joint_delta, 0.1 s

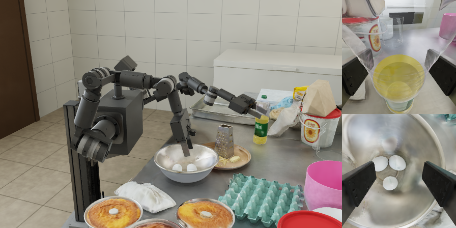R joints 68 92 85 73 5 70 -3, 475 -298 149, 27 -1 -96, -2 -100 0, 62. L joints -23 68 29 -74 -43 20 -78, 796 173 164, 87 -39 -29, -41 -91 0, 69. Torso joints 377. Base. Head 0 44. Camera 661 -1646 806, -18 92 -34, 98 19 0

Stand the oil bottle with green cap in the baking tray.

R500500500500500500500499 L478503517500465494513492 B500500500 E500499
